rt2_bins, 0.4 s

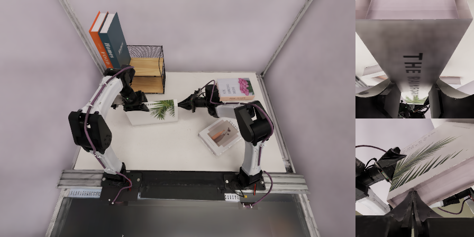R 369 28 140, 17 96 -21, -48 -11 -87, 0. L 336 196 158, 2 -20 -98, 99 12 -1, 36. Camera -122 16 845, 50 2 -87, 2 -100 -1

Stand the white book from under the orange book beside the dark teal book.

0 124 91 129 128 130 135 255 124 136 153 146 125 112 180
